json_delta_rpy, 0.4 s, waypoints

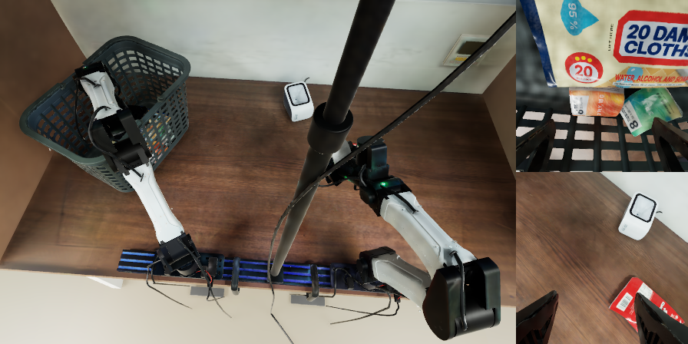R 300 -122 177, 72 42 -56, 63 -74 25, 63. L 373 458 112, -2 -25 -97, 98 -20 3, 85. Camera -191 47 913, 50 3 -87, 7 -100 1

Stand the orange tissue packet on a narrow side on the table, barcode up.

{"right": {"position": {"x": -25.1, "y": 63.5, "z": 13.7}, "rotation": {"roll": 29.9, "pitch": 9.9, "yaw": -5.6}, "grip": 0.67}, "left": {"position": {"x": -3.5, "y": -0.3, "z": -11.0}, "rotation": {"roll": -0.7, "pitch": 2.0, "yaw": 0.1}}}
